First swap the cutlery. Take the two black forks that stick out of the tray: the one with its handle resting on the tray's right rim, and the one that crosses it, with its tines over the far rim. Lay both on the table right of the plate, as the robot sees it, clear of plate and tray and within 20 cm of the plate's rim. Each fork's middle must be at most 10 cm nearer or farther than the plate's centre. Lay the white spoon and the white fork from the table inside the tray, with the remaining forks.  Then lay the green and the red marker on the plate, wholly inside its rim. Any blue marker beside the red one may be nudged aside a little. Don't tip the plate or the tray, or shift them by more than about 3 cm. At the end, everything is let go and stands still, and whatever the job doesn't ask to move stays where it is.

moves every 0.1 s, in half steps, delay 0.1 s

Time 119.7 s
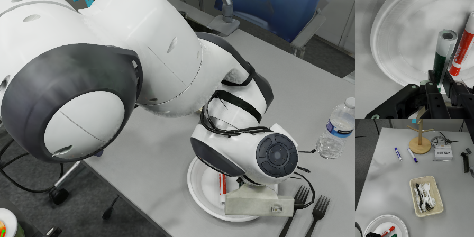C548 R540698385499587550400498502017e470557321

R515536510
R515530510502504496490
R515526508502504496490
R515526506500504496490
R515526504500504496490
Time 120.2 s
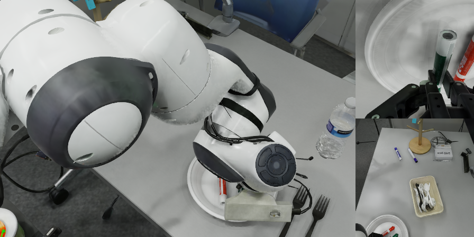C548 R540703385499586551400498501017e472560322

R510520503500506496490
R504516502500506496490
R504512502500504496490
R506508501
R506508501
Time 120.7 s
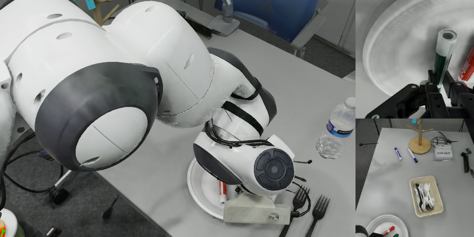C548 R540705385500586551400498502017e473561322

R506508499
R506508501
R506508501
R504508502
R504506502
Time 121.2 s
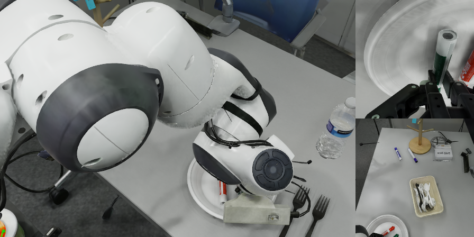C548 R540705385501586551400499503017e474562322

R504504502
R504500502
hold
hold
hold
